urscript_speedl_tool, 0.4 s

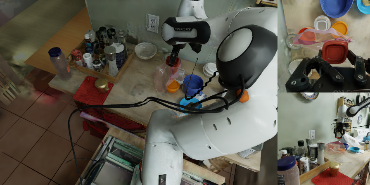R 176 694 704, -8 100 5, -36 2 -93, 69. Camera 878, 0 81 58, 100 0 0

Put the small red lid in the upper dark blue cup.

speedl(in_tool([0.140, 0.000, 0.011, 0.01, 0.00, 0.09]), a=5)
rq_move(123)
